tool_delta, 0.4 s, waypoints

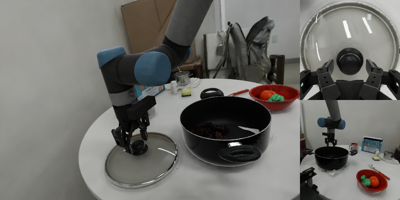R -117 347 473, 0 100 0, -62 0 -79, 64. Camera 405, -9 40 91, 98 21 0

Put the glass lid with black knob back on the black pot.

R501500502500501500458
